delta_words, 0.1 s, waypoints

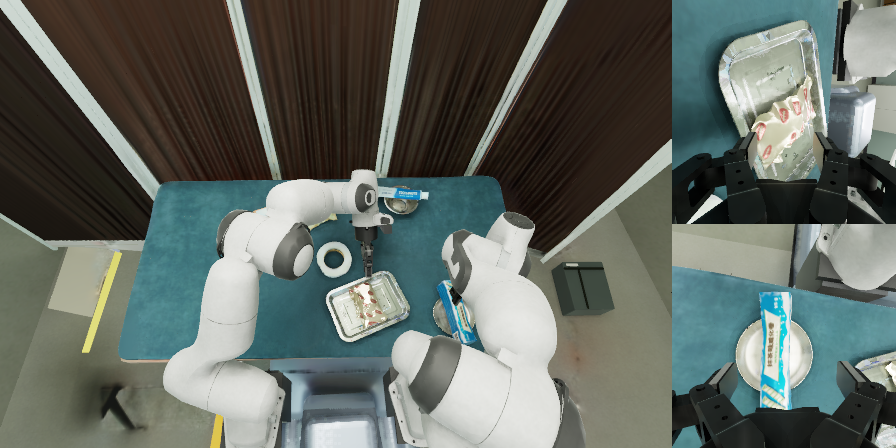R 375 1018 320, -9 96 -27, -98 -14 -17, 85. L 90 1111 452, 5 64 -77, 3 -77 -64, 50. Camera 1191, -1 87 49, 100 1 0

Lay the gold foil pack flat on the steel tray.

R down 1 tipaway 0 L left 2 up 36 away 23 tipleft 1 open 5
